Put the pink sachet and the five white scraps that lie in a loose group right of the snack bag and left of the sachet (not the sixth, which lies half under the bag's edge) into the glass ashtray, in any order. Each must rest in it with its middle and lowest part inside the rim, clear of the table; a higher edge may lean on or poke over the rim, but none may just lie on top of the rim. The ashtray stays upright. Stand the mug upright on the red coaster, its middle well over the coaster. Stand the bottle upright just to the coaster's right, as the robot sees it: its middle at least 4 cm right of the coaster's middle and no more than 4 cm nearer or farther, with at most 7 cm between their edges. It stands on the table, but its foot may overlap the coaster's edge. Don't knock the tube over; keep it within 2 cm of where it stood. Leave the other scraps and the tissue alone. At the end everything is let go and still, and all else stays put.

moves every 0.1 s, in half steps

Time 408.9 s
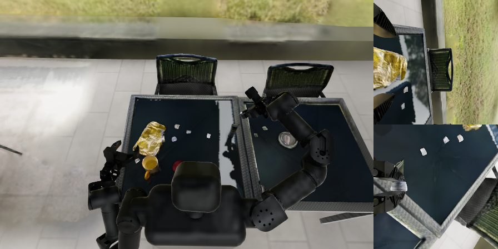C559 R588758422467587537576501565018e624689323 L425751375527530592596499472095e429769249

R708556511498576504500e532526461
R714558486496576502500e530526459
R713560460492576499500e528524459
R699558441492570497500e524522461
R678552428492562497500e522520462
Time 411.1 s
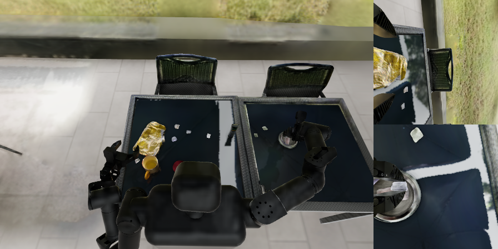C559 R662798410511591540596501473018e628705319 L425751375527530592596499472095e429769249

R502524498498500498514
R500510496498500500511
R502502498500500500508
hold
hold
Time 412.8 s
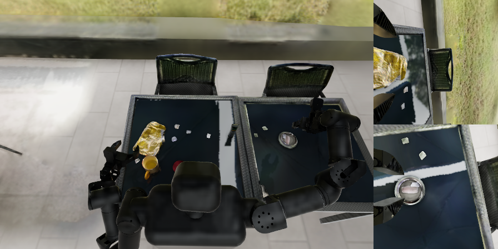C559 R660757400511591539596500473043e634691306 L425751375527530592596499472095e429769249

hold
hold
R491496509502498500500e500500502
R469490535506494497500e495498511
R437484569512490495500e489494525
R397478597514488495500e480492540
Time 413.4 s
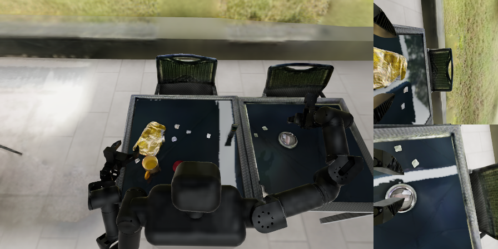C559 R651754410512589545597499477043e632691309 L425751375527530592596499472095e429769249

R366480606514488495500e473494553
R334482609516488496500e468496558
R307490596514488503500e462500562
R286504574509492507500e457504567
R278518547501498508500e449508570
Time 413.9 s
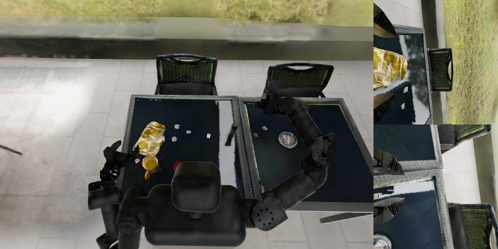C559 R604751434507583555598503482043e623690324 L425751375527530592596499472095e429769249

R276532515493500511500e443514568
R285544482485502512500e442518562
R304554450477506510500e442522558
R322558426471506507500e441524552
R350558409466506503500e444526544
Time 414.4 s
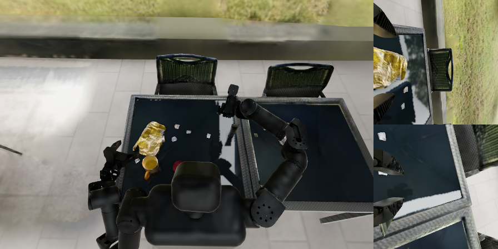C559 R554763424503592538597507475043e608695339 L425751375527530592596499472095e429769249

R378552404468504501500e449524535
R406540411472504499500e458520526
R434528428478502496500e468516519
R461516458486500497500e479510512
R484506484e492506505
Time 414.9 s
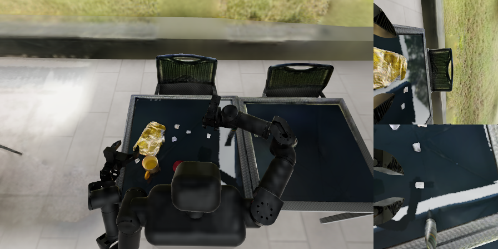C559 R535770406506598518596500472043e599699345 L425751375527530592596499472095e429769249

R496502498
hold
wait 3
R501528508
R501558512
R505576510
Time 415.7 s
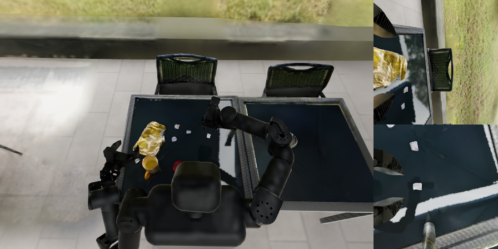C559 R535778408505598519596500471043e598702346 L425751375527530592596499472095e429769249

R504550504
R505548506
R501560512500502500500
R505576510
R505548506
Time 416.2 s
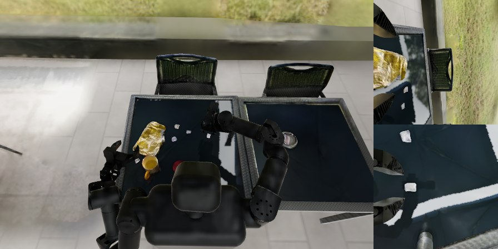C559 R536792411506598518596500470043e594709347 L425751375527530592596499472095e429769249

R505548506
R501562512
R505576508
R504556504
R504538500e494526497
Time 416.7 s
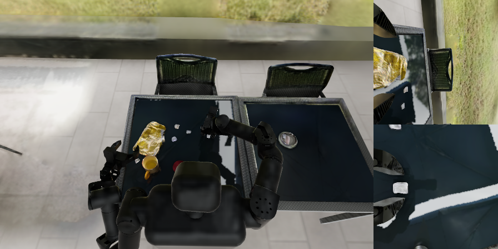C559 R536806413506598518596500470044e590714348 L425751375527530592596499472095e429769249

R502518500500502500472e500518496
R500506498500502502472
R502502498500500500479
R506506495498500498492
R506506495498500498495
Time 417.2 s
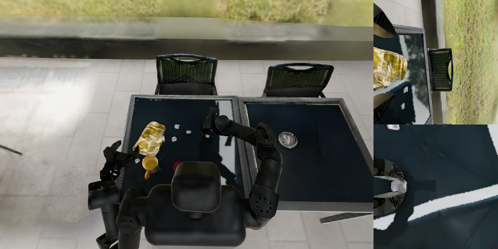C559 R535806414505598519595501470022e590716348 L425751375527530592596499472095e429769249

R506506495498500498495
R506506495500500498495
R506490495500500498505
R505474493
R500430496504500500500
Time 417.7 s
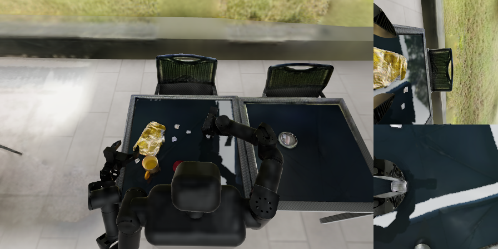C559 R537803412507598518595499470022e592714347 L425751375527530592596499472095e429769249

R494394497510500499500
R490380497512498499500
R489382493512498499500
R491380493512500499500
R491380491512498499500
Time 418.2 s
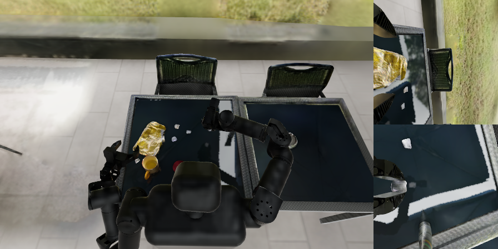C559 R536775410509596526595499469022e599703345 L425751375527530592596499472095e429769249

R491380493512498499500
R493382493512500499500e511430491
R494428499510500499500e505450493
R500474502
hold
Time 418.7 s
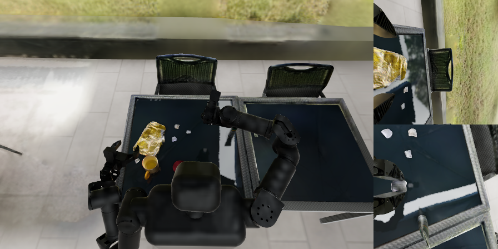C559 R534757408510594533595500470022e601693344 L425751375527530592596499472095e429769249

hold
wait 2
R509500511e504500498
R536504537506502503500e517502490
R575510569515506505500e534504480
R624516588517510504500e547506471
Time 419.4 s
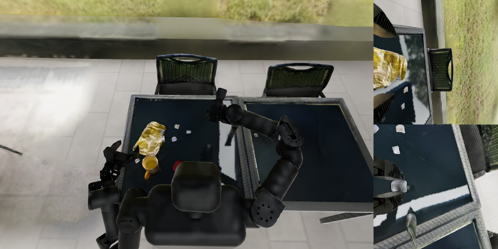C559 R545758418509592539595505469022e606694341 L425751375527530592596499472095e429769249

R664524594518510502500e556508462
R708532585518512500500e561510452
R741542560512512497500e565510445
R766550525505514493500e562512439
R776558482501514494500e560512434
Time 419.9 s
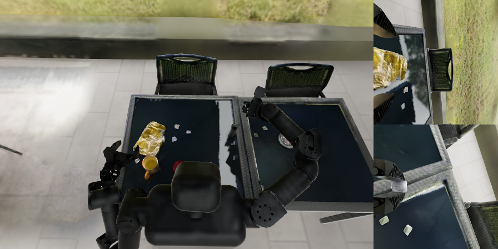C559 R603769433514586549592507462022e621697328 L425751375527530592596499472095e429769249

R769566438493514495500e555514430
R752568404487516495500e547514433
R716562387486516499500e538512440
R675556382484514502500e529510447
R625540401488512501500e520508460
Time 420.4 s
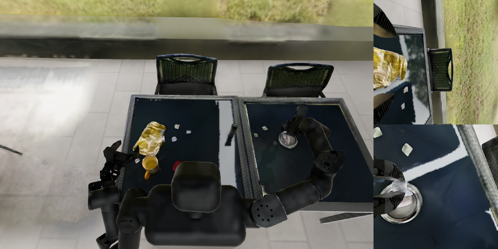C559 R659784408520590538587501451022e632700312 L425751375527530592596499472095e429769249

R568524437492508501500e511504475
R524508475e503502492
hold
hold
hold
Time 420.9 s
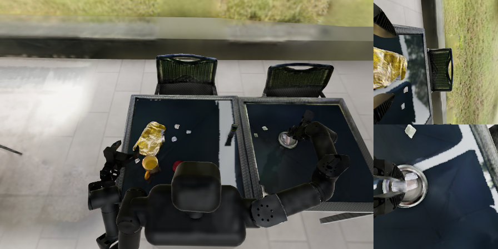C559 R665787402521591535586499449021e633700310 L425751375527530592596499472095e429769249

hold
R512526497
R523554494
R531564485
R521554488
R512546495
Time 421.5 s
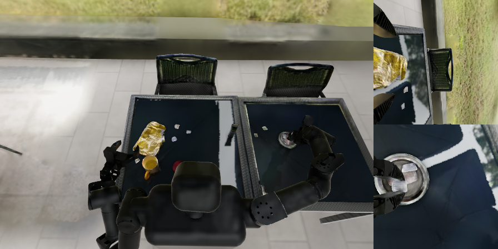C559 R669797401521591535586500449021e632704312 L425751375527530592596499472095e429769249

R504526498500500500514
R502510496500500500511
R502500498500500500508
hold
hold
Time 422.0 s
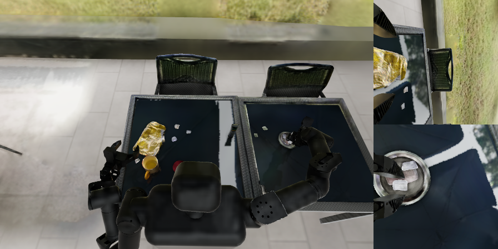C559 R669800401521591535586500449031e631705313 L425751375527530592596499472095e429769249

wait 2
R497458494500500500506
R493414487500500500506
R489390491504500502512
R481392490504500502510
R487434495502500500507
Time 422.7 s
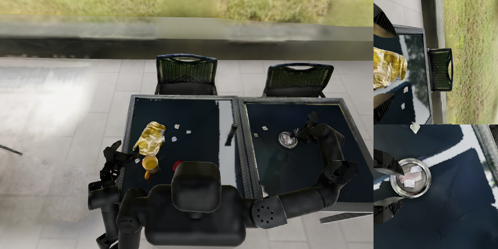C559 R668781396521592534586499449043e635699304 L425751375527530592596499472095e429769249

R492476505
R496498502
R498498502
R498498502
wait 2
R495498509502498500500e498500502
R481496528504490500500e495498513
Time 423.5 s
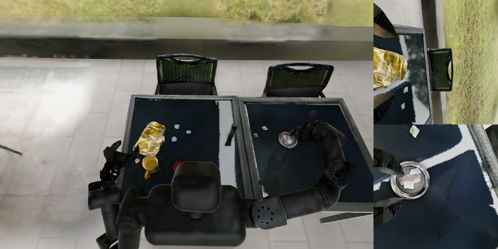C559 R667779397521591535586500449044e635699303 L425751375527530592596499472095e429769249

R458492557506480497500e489494529
R432490581508470495500e482492544
R408490600509460493500e475492553
R380490609511452493500e468492562
R349488614512444495500e459492569
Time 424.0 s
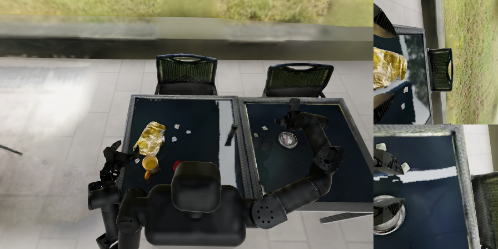C559 R643775423510586550599498484044e628697317 L425751375527530592596499472095e429769249

R322492607508436495500e449494574
R297498595506430495500e441496576
R275500577506426495500e435496575
R262506550502424496500e429498570
R257514521497422494500e422500566
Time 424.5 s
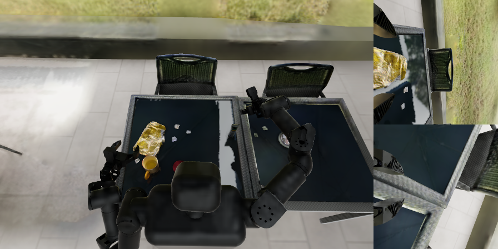C559 R586774443479584549587493549044e612695336 L425751375527530592596499472095e429769249

R260520492493422495500e420502560
R271522467491422493500e419504553
R294524447491426493500e420506544
R316524432489434493500e425508536
R350526427489440489500e429508529
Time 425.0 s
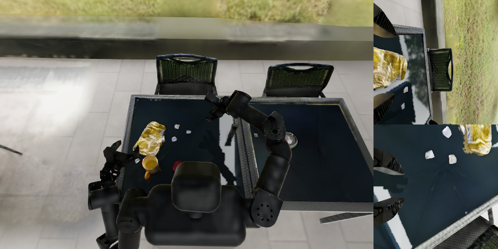C559 R532779432460590520536495593044e592696348 L425751375527530592596499472095e429769249

R376524428489448491500e436508523
R405518437491460491500e447506515
R439516450493472493500e463506510
R463510470496482496500e479506506
R487506489498494498500e492504503
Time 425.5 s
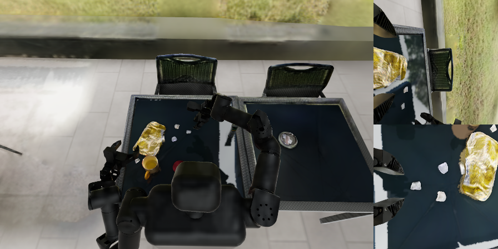C559 R513783419463593503508500600044e581697352 L425751375527530592596499472095e429769249

hold
hold
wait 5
R486526501500498500500
R472552501
R466566497500496500500
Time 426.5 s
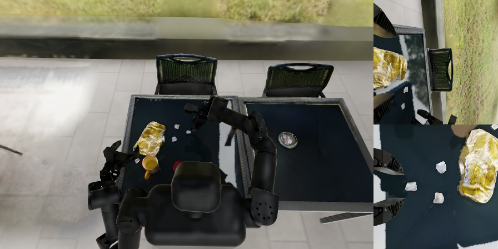C559 R509789419462593503507500600044e577701353 L425751375527530592596499472095e429769249

R480546500
R482546502
R474556505500498500500
R468568497
R484548500500498498500
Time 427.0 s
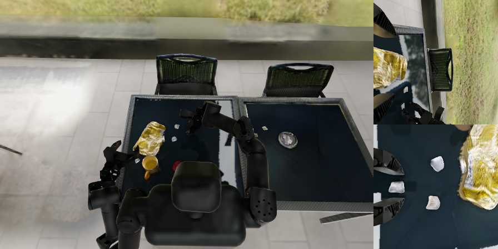C559 R502803419462592502505500600044e568711353 L425751375527530592596499472095e429769249

R496530500
R500524504
R500518500500500500472e496522496
R502508498500500500472e502514498
R500502498498500500479
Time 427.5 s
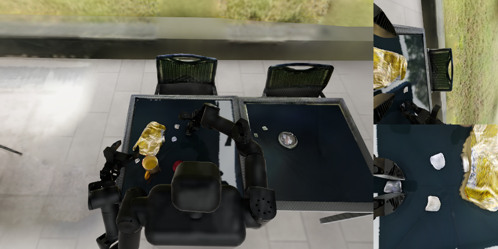C559 R501806420462592502505500600025e566714353 L425751375527530592596499472095e429769249

R504506498500500498492
R504506498500500498493
R504506498500500500493
R504506498500500500493
R504492498
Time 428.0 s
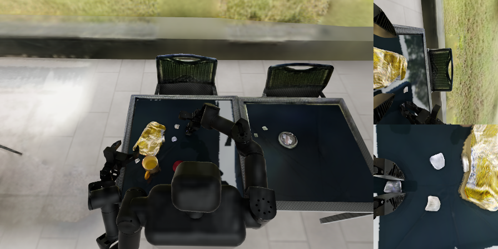C559 R501806420462592502505500600024e567713353 L425751375527530592596499472095e429769249

R504478498
R512438499
R518404502
R521386506
R518388502502498500504
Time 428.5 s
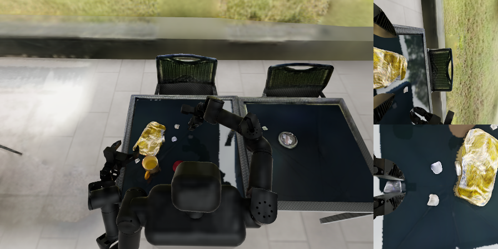C559 R505787419462593501505501600024e574703353 L425751375527530592596499472095e429769249

R520390500
R520390502502498500490
R520390502
R520390502502500500504e523452488
R522390502e521454488
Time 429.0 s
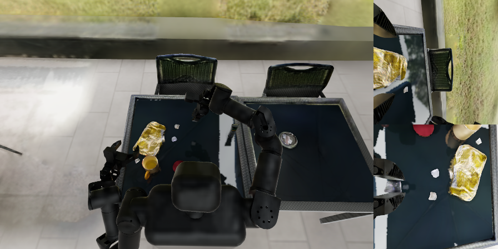C559 R511760419463593501505501600024e580689351 L425751375527530592596499472095e429769249

R520392502
R512434503
R504478504
hold
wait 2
R517504508500506502500e510502499
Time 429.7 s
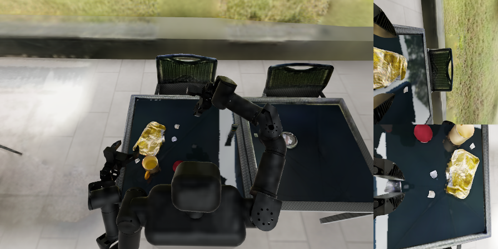C559 R513749419462593502505500600024e584684349 L425751375527530592596499472095e429769249

R562516534501520506500e532512495
R627534563499542510500e561524486
R695556579499562514500e586536475
R755576574499578514500e606544459
R807594549497588510500e613550444
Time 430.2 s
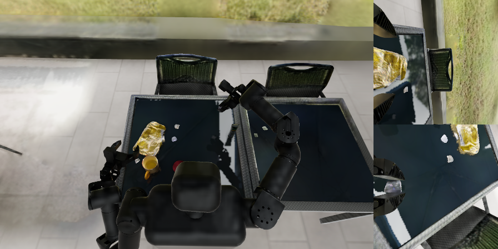C559 R559761436459588524553502585024e602690342 L425751375527530592596499472095e429769249

R691562517496552504500e565530463
R706568491496554502500e564530455
R780588461498578500500e583538429
R735574458496560496500e565528443
R704568431494552497500e551524445
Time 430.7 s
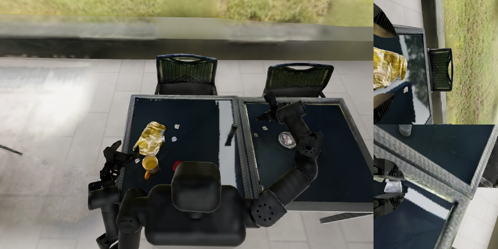C559 R617780430476589540590504544024e621699328 L425751375527530592596499472095e429769249

R733570402496566496500e557526428
R696558410493550495500e544520441
R644544413493538495500e529514453
R630538414495538494500e527512453
R629536408493534495500e526510455
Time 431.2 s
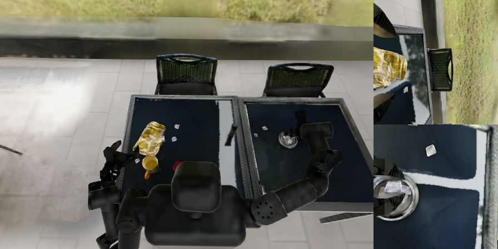C559 R663793406499591541600500502024e630703315 L425751375527530592596499472095e429769249

R546514463498512498500e510504483
hold
hold
hold
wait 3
R484516504
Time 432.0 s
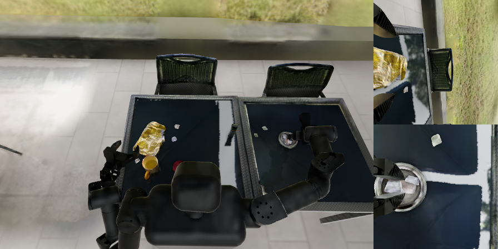C559 R666794404501591541600500499024e631704313 L425751375527530592596499472095e429769249

R467530507
R472534505
R484528504
R498514500500500500514
R502504498500500500511
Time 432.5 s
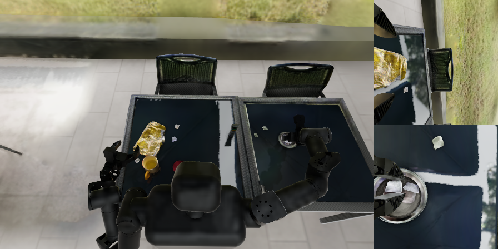C559 R661800405500591541600500499029e631706314 L425751375527530592596499472095e429769249

R500500502500500500508
hold
hold
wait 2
R499458492
R501418486
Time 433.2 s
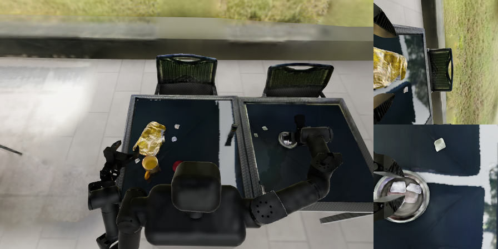C559 R661796403500592539600500499033e632704312 L425751375527530592596499472095e429769249

R503392490504500500508
R497394488504500500508
R497394486502500500510
R497394486502500500507
R497392486504500502509
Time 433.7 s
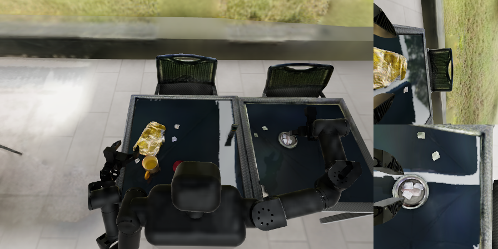C559 R661770398501592539600500499045e635696303 L425751375527530592596499472095e429769249

R498394482504498502506
R498396482504498500508
R496396484502500500506
R497436494
R498476504
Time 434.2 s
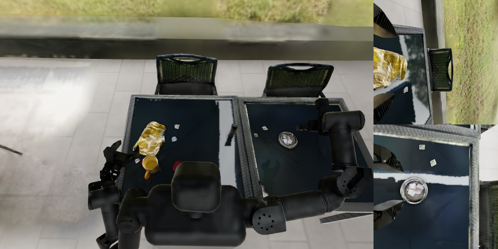C559 R661749394500591540600500499053e636691300 L425751375527530592596499472095e429769249

hold
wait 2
R495498511502498498500e498498504
R478496540503490492500e492494523
R448496584505478485500e481490550
R408506620506466481500e468490578
